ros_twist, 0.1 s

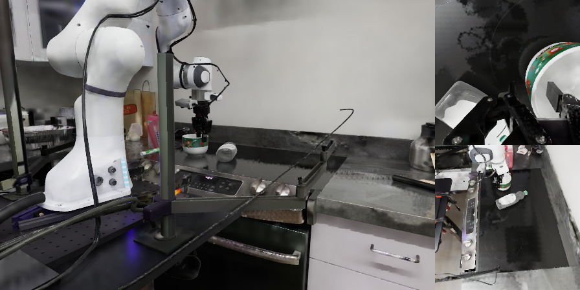R 584 110 81, 1 3 -100, 41 91 3, 46. Camera -444 -625 295, 83 52 -19, 53 -85 0

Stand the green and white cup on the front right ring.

twist: {linear: {x: -0.016, y: -0.002, z: -0.011}, angular: {x: 0.00, y: 0.00, z: 0.00}}
gripper: {position: 0.046}
